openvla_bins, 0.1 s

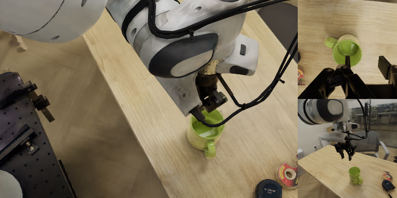R 101 -3 839, -1 46 89, -54 -75 38, 51. Camera 980, 0 -41 -91

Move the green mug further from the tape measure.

130 130 138 129 129 128 147
